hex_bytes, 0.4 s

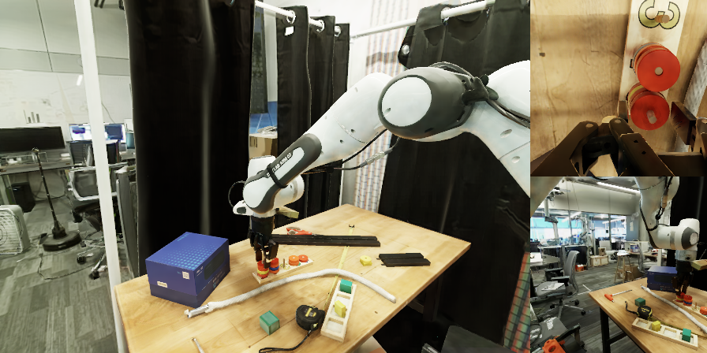R -17 473 750, 0 100 -1, 57 -1 -82, 40. Camera 532, -1 24 97, 100 2 0

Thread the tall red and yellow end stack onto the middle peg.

80784E7497CC81F803BA9
